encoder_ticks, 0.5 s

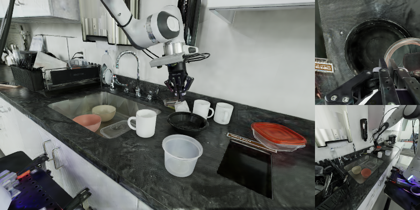R joints -11 18 -4 -108 -18 129 -3, 601 -219 285, -1 -28 -96, 4 96 -29, 7. Camera 16 -461 490, 80 48 -36, 54 -84 8
1921,2257,1998,816,1842,3518,2018,7

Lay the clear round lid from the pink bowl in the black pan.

1874,2361,1996,884,1870,3562,1946,0
